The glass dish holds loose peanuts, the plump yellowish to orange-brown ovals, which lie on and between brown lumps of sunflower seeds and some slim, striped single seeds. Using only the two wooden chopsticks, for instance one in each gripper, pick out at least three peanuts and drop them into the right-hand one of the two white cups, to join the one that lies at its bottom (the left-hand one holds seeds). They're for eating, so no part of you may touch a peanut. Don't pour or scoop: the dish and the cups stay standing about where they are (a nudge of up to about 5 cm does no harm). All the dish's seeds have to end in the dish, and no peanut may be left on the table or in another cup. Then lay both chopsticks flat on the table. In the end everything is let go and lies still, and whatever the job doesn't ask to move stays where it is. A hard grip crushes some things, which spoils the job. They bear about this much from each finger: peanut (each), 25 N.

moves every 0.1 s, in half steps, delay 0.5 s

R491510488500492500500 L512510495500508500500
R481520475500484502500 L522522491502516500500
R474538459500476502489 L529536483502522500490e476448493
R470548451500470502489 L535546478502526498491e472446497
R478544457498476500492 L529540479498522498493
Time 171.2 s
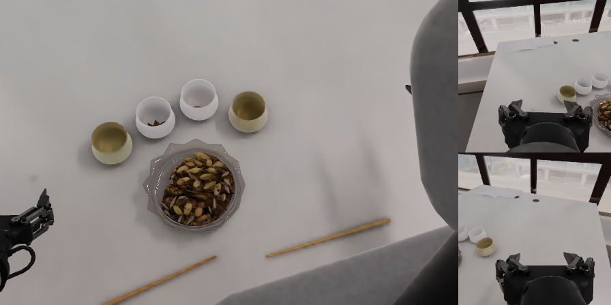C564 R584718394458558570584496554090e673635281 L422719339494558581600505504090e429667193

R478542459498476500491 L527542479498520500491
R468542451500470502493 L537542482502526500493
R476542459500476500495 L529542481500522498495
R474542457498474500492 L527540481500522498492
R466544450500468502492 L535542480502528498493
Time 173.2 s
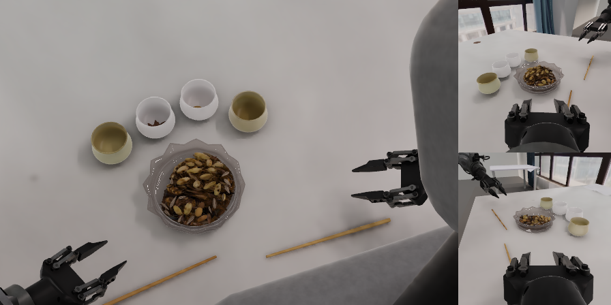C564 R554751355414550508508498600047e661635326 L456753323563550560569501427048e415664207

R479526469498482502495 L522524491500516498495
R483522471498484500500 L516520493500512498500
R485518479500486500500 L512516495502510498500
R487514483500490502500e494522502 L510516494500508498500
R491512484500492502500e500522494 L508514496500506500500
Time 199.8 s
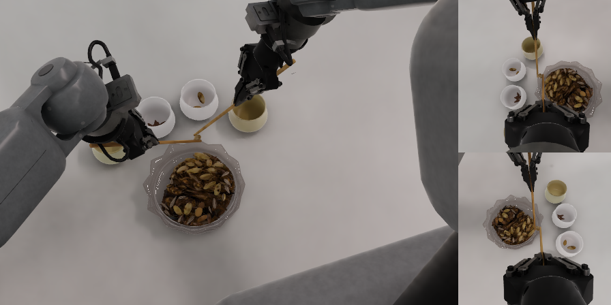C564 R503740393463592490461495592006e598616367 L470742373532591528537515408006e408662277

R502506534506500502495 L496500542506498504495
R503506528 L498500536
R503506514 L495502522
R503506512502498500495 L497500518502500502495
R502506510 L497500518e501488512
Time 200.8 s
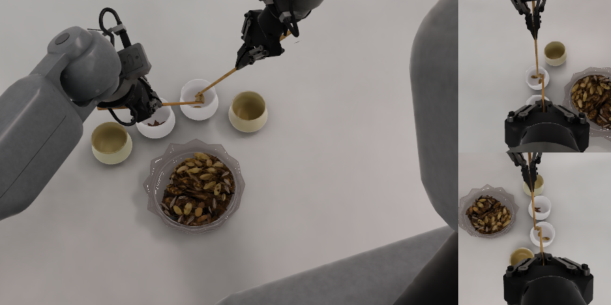C564 R504740410459591497461486591006e597618367 L471742391529589535537524410006e414664288

R502506504 L496500510
R502506500 L496500506
R500506498 L496500504
R500506498 L496500504
R502506496 L496500504
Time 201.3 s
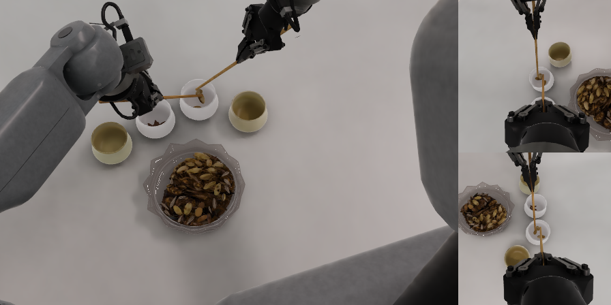C564 R504740414459591499461484591006e596619368 L471742394528589537536526410006e414663290

R502506496 L496500504
R502506496 L496498502
R502506496 L496498502
R502510496 L496504502
R502514496 L498508502
R502520498 L498516500
R502524500 L500522496
R500518504 L502518490
R499508512 L503514484
R499500518 L505508480
R497496520 L509506478
R495494516 L513504483
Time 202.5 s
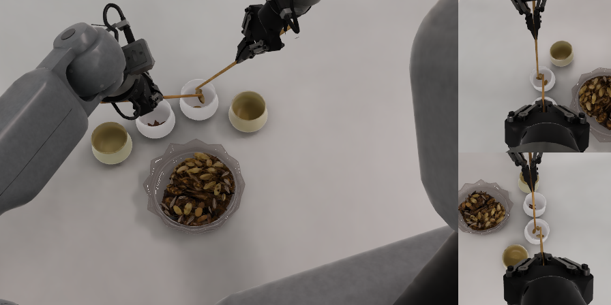C564 R504742414459591499461484591006e595620368 L471745395527589538537526411006e415663290

R495494514 L513504485
R499482512 L509492486e492486498
R503472512 L505482484e488478497
R502464502500504502494 L499476474496506498496
R501464488498508500495 L498478462494508496496
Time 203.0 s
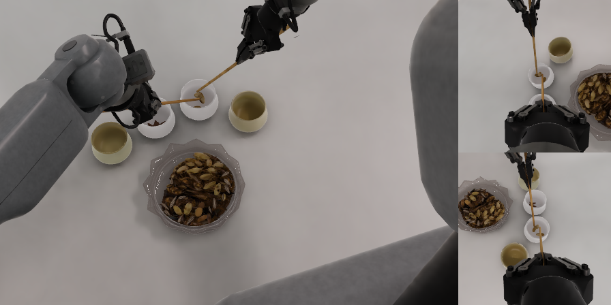C564 R504744416460591497460485590006e594622368 L470746393526588539537528412006e414664288

R490480464494508498495 L496490448490510494496
R480492449492510498495 L495504440486512493496
R482498465496506500495 L500510454490508494496
R482498463496506500495 L500510456490508496496
R482502455494510498495 L501512444488512495496
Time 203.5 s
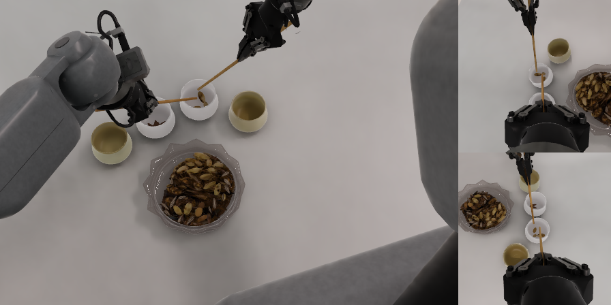C564 R505740413461592496462488592006e595619368 L467741390527589538536527411006e411660286

R482500459496506500495 L500510452490508496496
R482502459496506500495 L498510452488508497496
R482504451492510498495 L501512442486512495496
R482502459494508500495 L498512452490508494496
R485506469496506500495 L500514458490508496496
